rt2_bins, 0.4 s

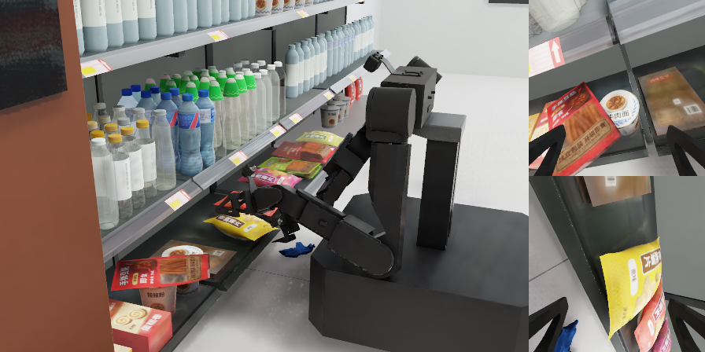R 430 -59 91, 83 -6 -55, 52 -25 82, 99. L 441 239 273, 92 3 -38, -10 -94 -32, 99. Camera -232 1668 950, 34 -87 -34, -93 -37 0

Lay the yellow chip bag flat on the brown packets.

0 133 107 121 102 116 134 2 128 128 128 128 128 128 2
